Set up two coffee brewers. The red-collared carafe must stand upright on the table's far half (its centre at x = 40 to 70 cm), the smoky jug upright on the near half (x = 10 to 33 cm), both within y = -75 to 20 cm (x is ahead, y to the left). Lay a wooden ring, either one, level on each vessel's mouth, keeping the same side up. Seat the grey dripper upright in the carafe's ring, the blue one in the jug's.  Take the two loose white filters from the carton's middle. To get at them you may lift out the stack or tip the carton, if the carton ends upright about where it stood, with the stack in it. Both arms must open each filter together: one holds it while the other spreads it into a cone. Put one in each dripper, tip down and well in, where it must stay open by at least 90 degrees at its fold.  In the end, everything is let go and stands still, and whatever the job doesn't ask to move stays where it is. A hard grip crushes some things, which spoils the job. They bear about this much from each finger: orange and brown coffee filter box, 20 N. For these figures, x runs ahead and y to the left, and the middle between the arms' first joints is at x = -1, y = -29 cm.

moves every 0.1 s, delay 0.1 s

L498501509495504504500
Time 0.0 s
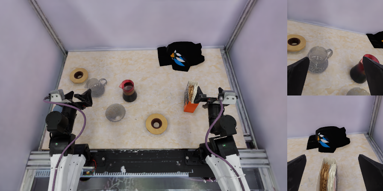C561 R567665354505481598600507497092 L421669356504493600596472494091

L496503517491509508500
L495511525487513511500
L499512526487518513500
L506515524489522514500
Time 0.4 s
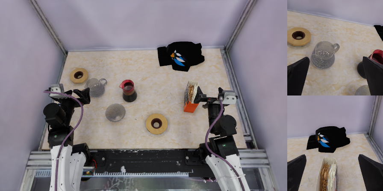C561 R567665354505481598600507497092 L416675362506508600597475496091

L507516523491524515500
L507504516497518512500
L505505516497517512500
L503507518498517513500
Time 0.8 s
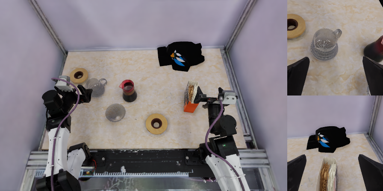C561 R567665354505481598600507497092 L416687369521527594597481484091

L501501517500515511500
L498509520497515511500
L497517521495515512500
L499506518498514511500
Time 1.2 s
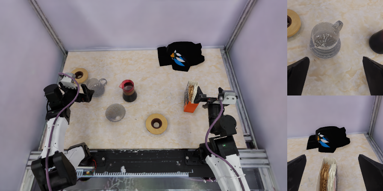C561 R567665354505481598600507497092 L415695374530537588596487473091

L498508519497514511500
L499509517497514510500
L499511518496514509500
L501506513497511507500
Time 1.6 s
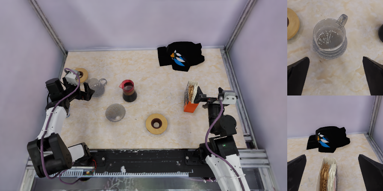C561 R567665354505481598600507497092 L413702379534547581593493465091

L502503510498510506500
L502499509499509505500
L502500511499509504500
L503501510499509503500
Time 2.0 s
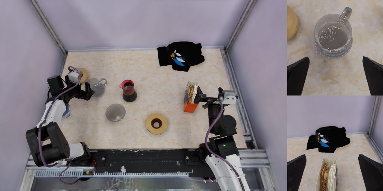C561 R567665354505481598600507497092 L412707382536553576591496460091

L505500509499508503500
L505497508500508502500
L505496509500508502500
L505497509500507502500
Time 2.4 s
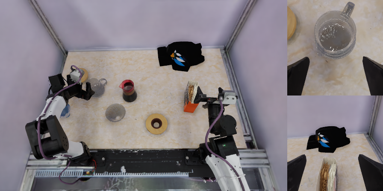C561 R567665354505481598600507497092 L411711383537557573590497456091

L505496508500507502500
L506494506501506501500
L506491505502505500500
L506489505502504500500
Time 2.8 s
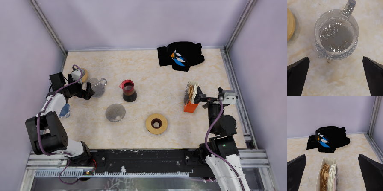C561 R567665354505481598600507497092 L411712384538560571588498453091

L506489505502504500500
L506489505502504500500
L505491504502503499500
L504496501
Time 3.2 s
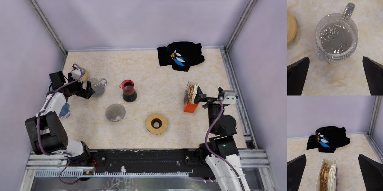C561 R567665354505481598600507497092 L411710386539559571588500452091

L504499499
L502500499
hold
hold
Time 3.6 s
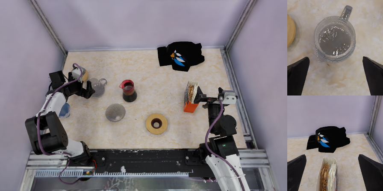C561 R567665354505481598600507497092 L412710386541558570587499451091

hold
hold
hold
L503508510
L506514517
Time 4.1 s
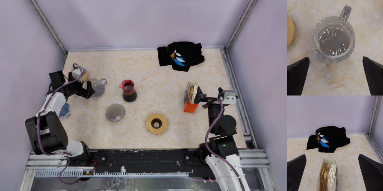C561 R567665354505481598600507497092 L412710386541558570587498450091

L506514519
L504510520
L501503521504497502500
L500501522504496502500
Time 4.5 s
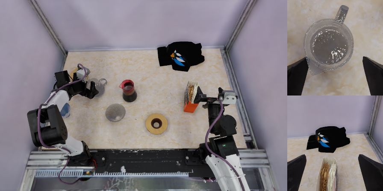C561 R567665354505481598600507497092 L416716389545560567585495447091

L499501518504496502500
L498501515503495502500
L497501513503495502500
L498502513502496502500
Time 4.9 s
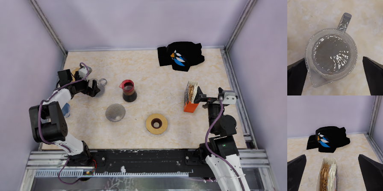C561 R567665354505481598600507497092 L417717392544559568585497447091

L498504513502496502500
L499503513501496501500
L499502513502496501500
L499500510501496501500
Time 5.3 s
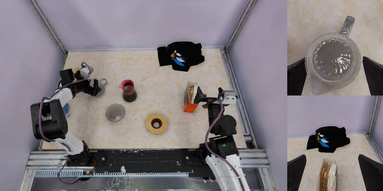C561 R567665354505481598600507497092 L418719395544559568585498447091

L497499508501496501500
L496498506501496501500
L496498506501496501500
L496498505501496501500
